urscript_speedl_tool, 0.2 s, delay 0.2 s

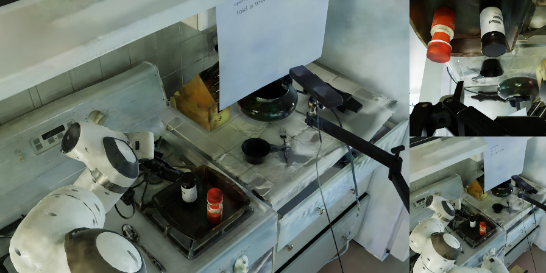R -101 882 882, 55 70 45, -64 1 77, 90. Camera 1095, -1 66 75, 100 1 0

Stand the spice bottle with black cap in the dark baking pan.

speedl(in_tool([-0.002, 0.000, -0.002, 0.00, 0.00, 0.00]), a=5)
rq_move(0)
